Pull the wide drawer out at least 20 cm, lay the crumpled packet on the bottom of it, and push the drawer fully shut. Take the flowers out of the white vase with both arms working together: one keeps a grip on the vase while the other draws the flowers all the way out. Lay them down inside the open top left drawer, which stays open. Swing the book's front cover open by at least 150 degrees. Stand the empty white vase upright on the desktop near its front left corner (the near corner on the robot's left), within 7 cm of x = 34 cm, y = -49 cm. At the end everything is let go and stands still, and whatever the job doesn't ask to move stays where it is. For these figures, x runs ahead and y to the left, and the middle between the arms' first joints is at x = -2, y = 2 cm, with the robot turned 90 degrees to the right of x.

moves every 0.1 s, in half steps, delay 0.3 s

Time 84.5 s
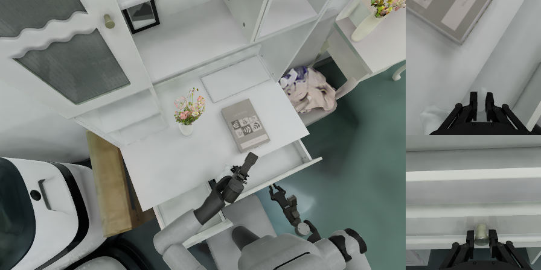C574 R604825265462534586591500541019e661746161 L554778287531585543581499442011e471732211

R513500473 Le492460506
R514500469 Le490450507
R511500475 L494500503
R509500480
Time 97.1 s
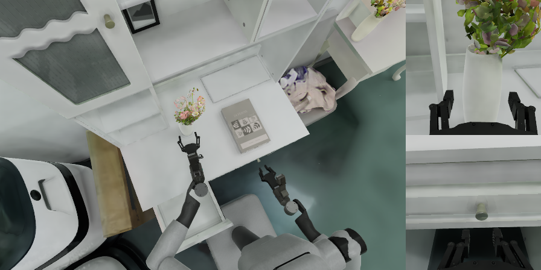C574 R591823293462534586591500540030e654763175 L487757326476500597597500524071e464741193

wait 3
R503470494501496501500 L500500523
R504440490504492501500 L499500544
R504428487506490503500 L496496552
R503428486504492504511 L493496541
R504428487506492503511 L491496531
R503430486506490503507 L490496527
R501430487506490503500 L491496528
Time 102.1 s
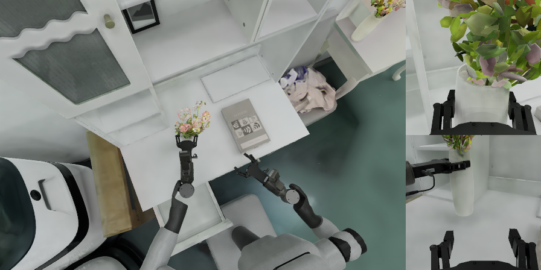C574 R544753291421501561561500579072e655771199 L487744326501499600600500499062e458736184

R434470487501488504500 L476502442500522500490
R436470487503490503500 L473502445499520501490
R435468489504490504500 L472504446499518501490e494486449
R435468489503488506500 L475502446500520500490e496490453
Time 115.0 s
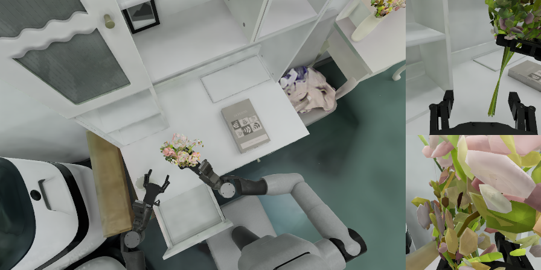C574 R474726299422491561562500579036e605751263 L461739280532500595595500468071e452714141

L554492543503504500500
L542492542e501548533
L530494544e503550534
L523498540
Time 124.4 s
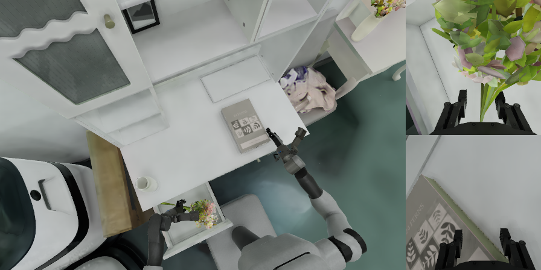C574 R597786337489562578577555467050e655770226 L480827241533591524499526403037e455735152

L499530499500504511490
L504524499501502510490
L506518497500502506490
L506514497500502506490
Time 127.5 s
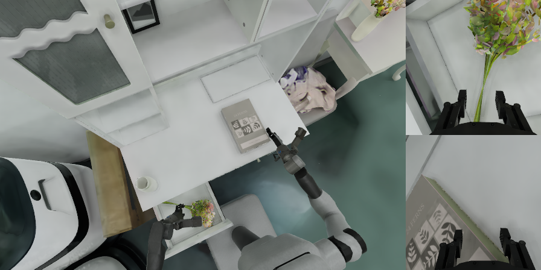C574 R597786337489562578576555467049e654771226 L480807236527593526502526404035e453721143

L549436541507478479489
L548462545506482483500
L555472550507484482500
L554482551507486482500
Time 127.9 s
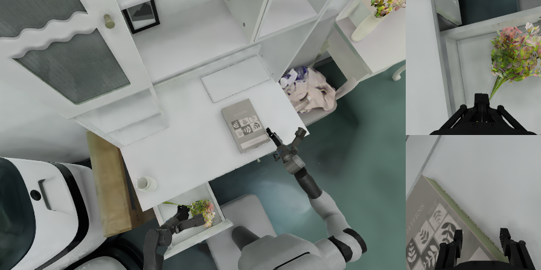C574 R597786337489562578576555467049e654771226 L489787240537585536525529407000e453711139

L552494555506486483500e504580530
L554500557504486484500e510590535
L542500537504490487500
L538500538504492490500
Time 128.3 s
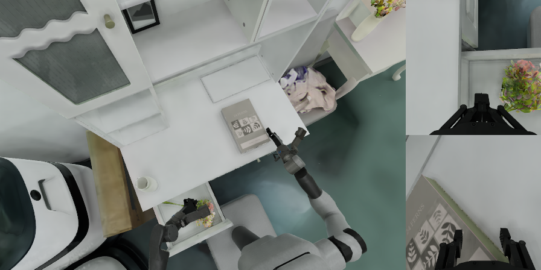C574 R597786337489562578576555467049e654771226 L497783248542580543538528412000e452717142

L545504548504488487500
L555504558504488484500
L538502538503492489500
L537500540503492489500
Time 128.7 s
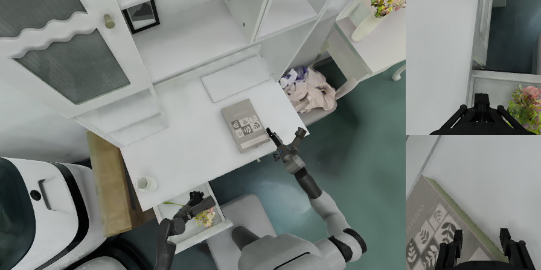C574 R597786337489562578576555467049e654771226 L507783259544574550549527417000e454732148

L544504550503488486500
L555504555504486484500
L540502537503492489500
L540502537503492489500
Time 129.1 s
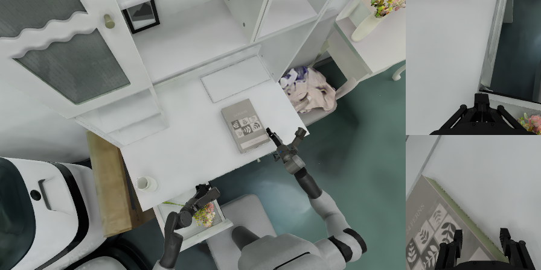C574 R597786337489562578576555467049e654771226 L515784268546569555557524422000e458742155

L542504548504488487500
L554506554504488484500e552560538
L538506535501492487500e541544527
L540502537501490487500
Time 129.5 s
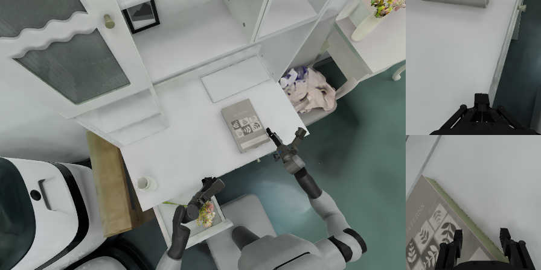C574 R597786337489562578576555467049e654771226 L523785277547563561566521427000e463751162

L542504548504486487500
L556506554504488484500
L541506535500492489500
L535508538501490487500
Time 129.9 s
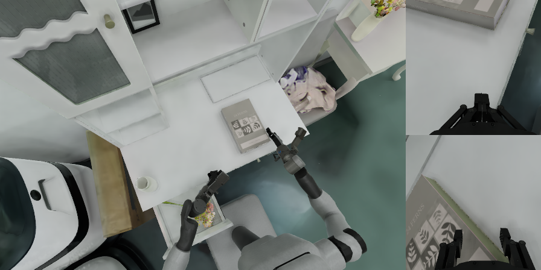C574 R597786337489562578576555467049e654771226 L531786287547558567573517434000e472760168

L537512551504486484500
L544518555503488483500
L532512538501492490500
L521514533503492492500
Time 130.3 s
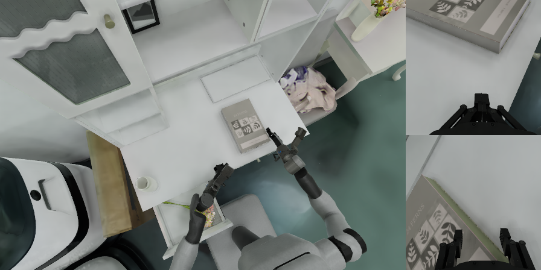C574 R597786337489562578576555467049e654771226 L538787296546552572580511440000e481767174

L516516533503492492500
L514522528500492492500
L511514525501494493500
L508510520501496493500
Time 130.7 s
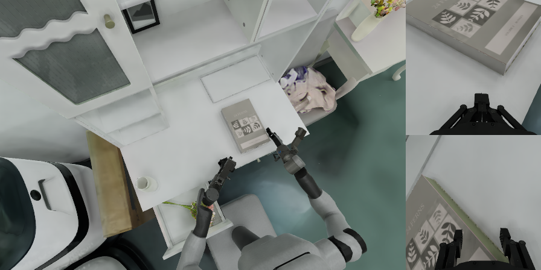C574 R597786337489562578576555467049e654771226 L544790304545547576584506446000e489771178

L507508516500496494500
L504506513
L506504511501498496500
L504502510e517506503
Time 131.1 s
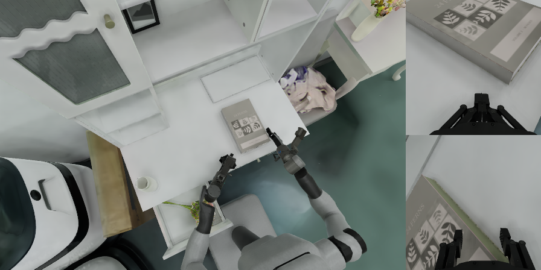C574 R597786337489562578576555467049e654771226 L546793309544544578586503450000e494772180

L504502510501496496500
L504504510
L504504510
L503500506
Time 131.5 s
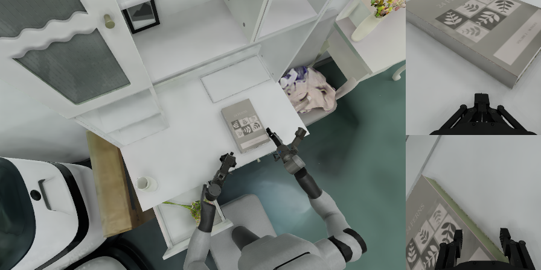C574 R597786337489562578576555467049e654771226 L546795311543543579587501451000e496773181

L501496504
L501496501
L501496501
L501496501
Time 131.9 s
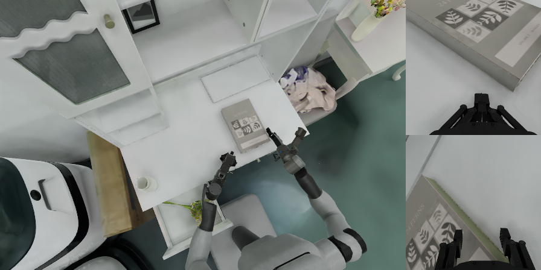C574 R597786337489562578576555467049e654771226 L547796312543542580588500452000e498774181

L501496501
L501496501
L501496501
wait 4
R487512496 L511502506
R475526489 L521502510
R469526486 L528504511
R470516487 L528504511
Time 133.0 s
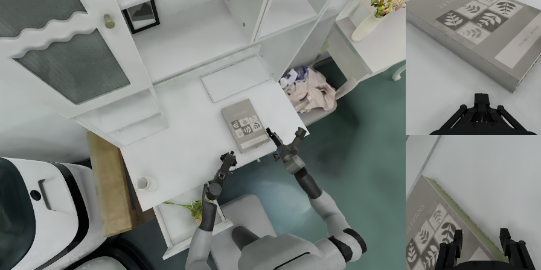C574 R597786337489562578576555467049e654771226 L547795312543542580588500452000e498774182

R473506490 L528504511
R476502490 L528504511
R484502493e482508493 L517504506
R487502496e486508494 L513502499
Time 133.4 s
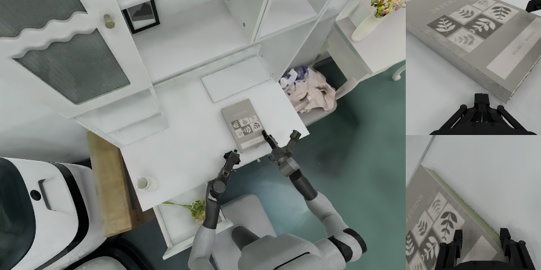C574 R592790335489562578576555467049e651772225 L551795314543542580588500452000e501774184

R484482493500496503500 L513500496
R483462491501492501500 L513500496
R476442490508478500500 L513500496
R470432487514468500500 L513500496
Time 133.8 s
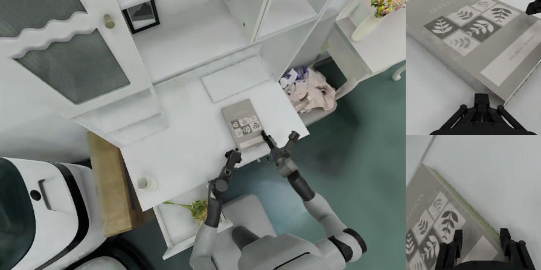C574 R591790334490562578577555466049e649773225 L553796316542542580589501454000e503774186

R465434482518466501500 L514500497
R462440479518466501500e535486490 L516500496e489496503
R460450474518466499500e534484489 L516500496e487496504
R459454473518466499500 L514498494
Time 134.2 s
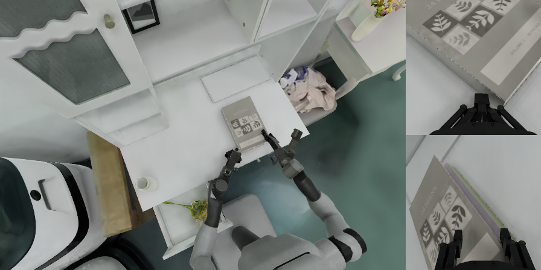C574 R588778333480556581581556481050e654771225 L553796316542542580589501454000e502774186

R459462470520468497500 L514498494
R460468469521470496500 L514498494
R483482483513484496500 L506500497
R486488486513488496492
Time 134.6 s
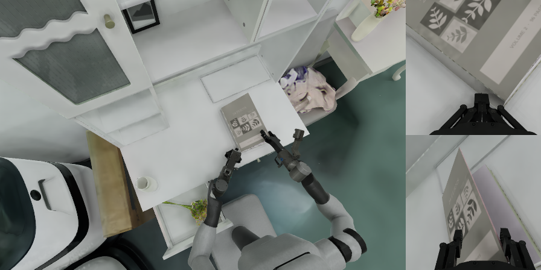C574 R582767330463544582583556508050e661767224 L553796316542542580588501453000e501773186

R482484484518488496492
R480486483517488497494
R486492489510492499500
R490494490508494497493 Le489496503
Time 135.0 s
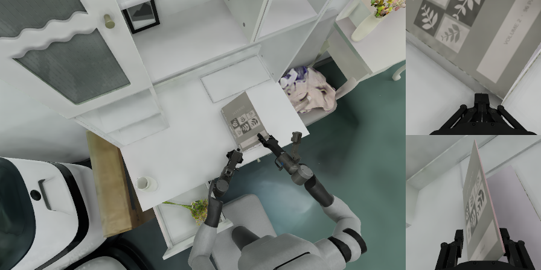C574 R578763326454536581582552523047e666764222 L555796316543542580588500452000e501773186

R490494490508494497493 Le487494504
R490494490508494497495 L497500503
R490494493508496497500
R490496493507496499500
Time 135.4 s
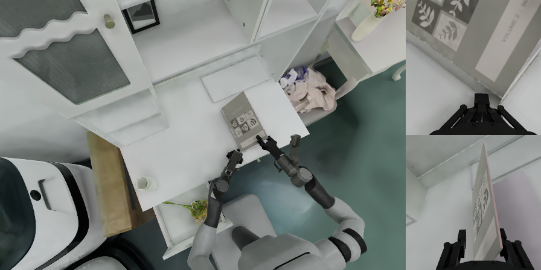C574 R574760323449529581581547534038e669762221 L555796315544542580588500452000e500773186

R490496490507496499500
R492496492507496499500
R493496493506496500500
R497498497
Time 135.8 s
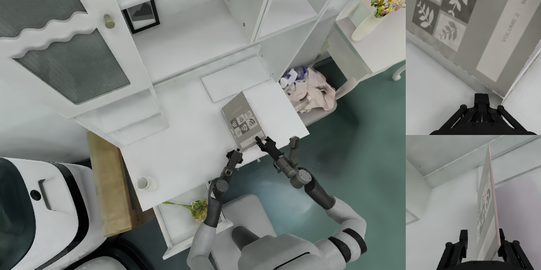C574 R573759322447525581581544539036e670761221 L555796316543542580588500452000e500773187

hold
hold
hold
R484494493511496497500 L476492482
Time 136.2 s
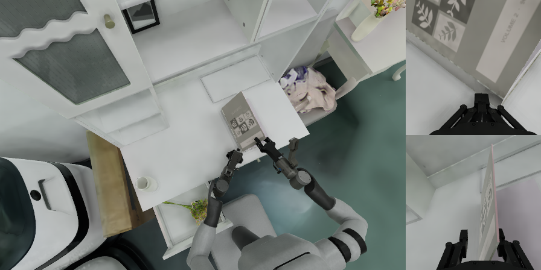C574 R572758321446523581580543542036e671761220 L555796316543542580588500452000e500773187

R470488487520494494500 L455482463
R462488484521492496500 L444480455
R476494490513494499500 L466488472
R477496491511494497492 L465490470500498500514
R469490489518494496492 L456486459500500497506
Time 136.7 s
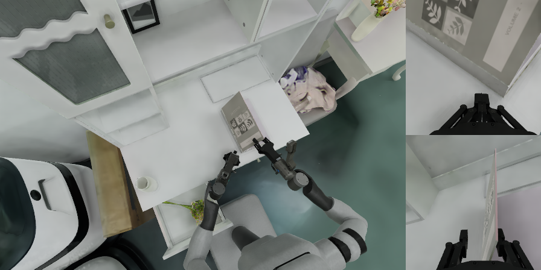C574 R568757320444516581580536548036e671761221 L549794311543542580588500452000e495772182

R462490484523494497495 L445484450
R476496490513496499500 L465490470
R473500490510496496500 L469492469500498500506
R465496487518496493500 L460492455501498499506
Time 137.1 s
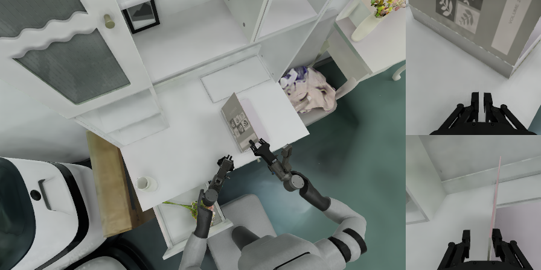C574 R562755317441507580579528555029e670761222 L541791304543542580588500453006e489772174

R458496483521494493500 L448492445501498501505
R472500489511496494500 L468496465e493496459
R473502490507498490500 L469496466501498499512e499496456
R465504487511498483500 L462496453501496496511
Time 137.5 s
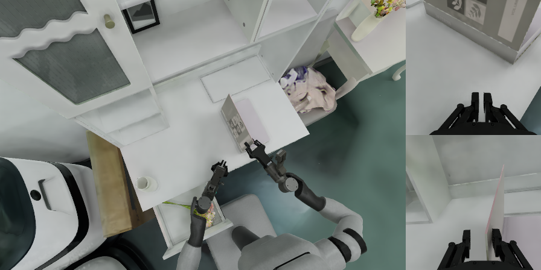C574 R556754315439500579578518560029e667763224 L533789297542541581589500454007e485770166

R458504483513498482500 L449498443501496499507
R473502490507500490500e479514504 L472500463
R473504490506500489500e479512504 L469500463501498499512
R469510489510500482500 L462496453503498497512
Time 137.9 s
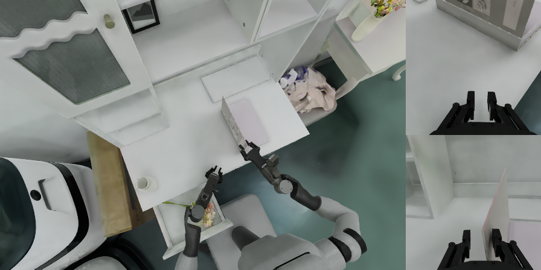C574 R551754313437499578578507563029e665764226 L526788290541540582589500455017e482768157

R460510486511498480500 L451500442503496500508
R475506491506498489500 L470502462
R476508490507498487500 L470502462500498500511
R470514490510500482500 L460496452501498499511
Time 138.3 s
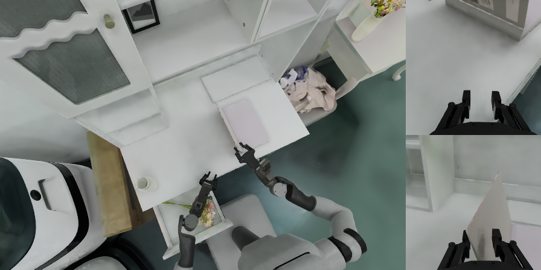C574 R544756310437501578577492563029e660767228 L517787280540537584590500457028e479763145

R462518484510498479500 L451498442501498499508
R476510490507498487500 L470502462e503478460
R477512491507498487500 L470502462500498500512e507478462
R472520491510500482500 L462496453501496499511
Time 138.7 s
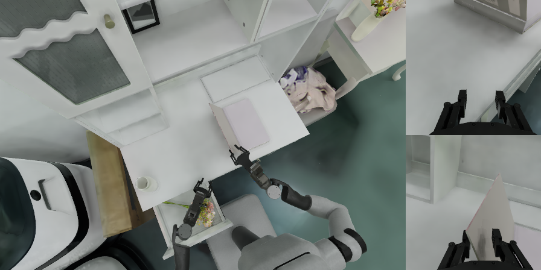C574 R538759307436504577575479563029e657768231 L510786272539535585591500459039e477757135

R465524487511498480500 L451500442500496500507
R479514493506498489500 L470502462
R482516493504498487500 L470502462500498500512
R475524491507498482500 L462496453503498497512
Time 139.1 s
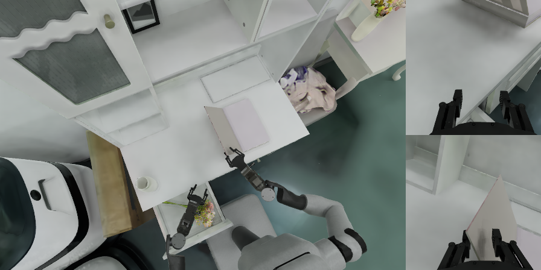C574 R533762305436507577571466562029e653768234 L502785263537534586592500460049e477751126

R469532489509496477500 L451502442501496499508
R480518491504498487500 L468506462
R483520494504496487506e486504503 L469504463500498500511
R479528493506496480506 L460496452501498499511
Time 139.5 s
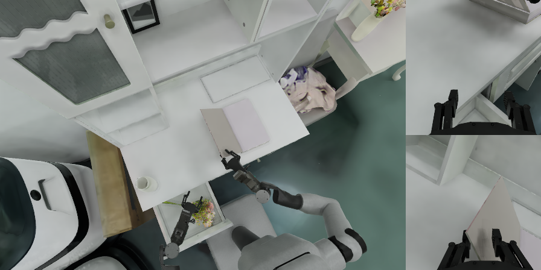C574 R528767303436511576565455561029e649769237 L495784255536532588592500462060e478744119

R477538491506496477500 L449500443501496499508
R483520494504496487500 L468504462
R484528496504496484500 L486506486
R484536496507494479500 L499500496
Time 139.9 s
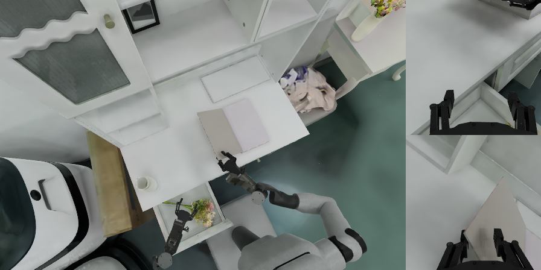C574 R524773302436517575557445561033e646769239 L487783246535530588593500463071e480739113

R484538493507494479500
R492518497503496489500
R493516499503498492507
R494518500504498490507
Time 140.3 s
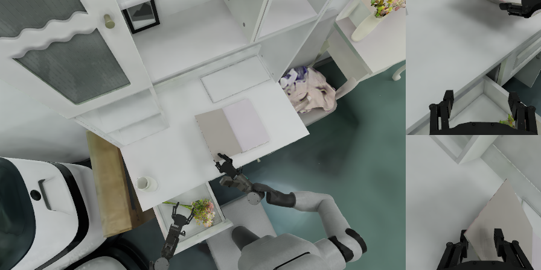C574 R521780301436522573547436561034e644769242 L484784243534530589593500464071e482738110

R493520499503496489505
R494514500503496492500
R496510501503498494500
R499510501503500494500
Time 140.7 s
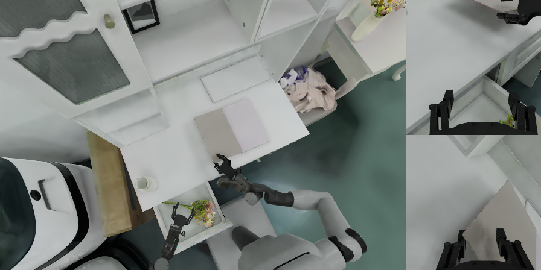C574 R520784300436526572540431560040e643768244 L484784243535530589593500464071e482738110

R499510501501500493500
R496508499501498493500
R496508499
R497506500
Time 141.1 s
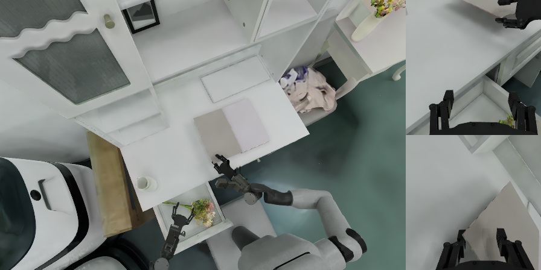C574 R520787300436528572536428560041e642767245 L484784243535530589593500464071e482737110

hold
hold
hold
hold
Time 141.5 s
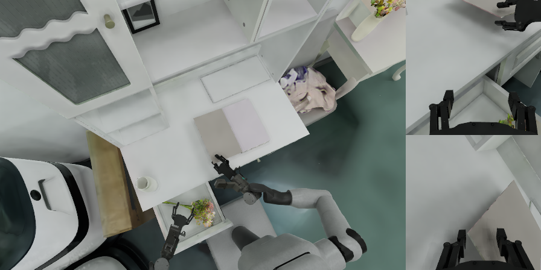C574 R519788300436529571533427560041e642767246 L484784243535530589593500464071e482737110

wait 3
R513496473501494499500
R527494448501488499500
R531500441499488499500
R540480458490488507515
R550458468483488514515
R557440489482490518527
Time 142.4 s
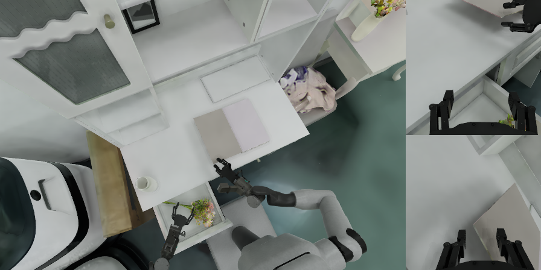C574 R522787294433529569530426560041e647765245 L484784243535530589593500464071e482737110

R552436496479488521520
R534460503489494511512
R516486504
hold
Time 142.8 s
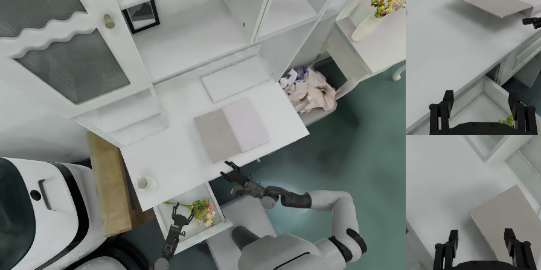C574 R531779287424529558532438572065e660759243 L484784243535530589593500464071e482737110

R503504500
hold
hold
hold
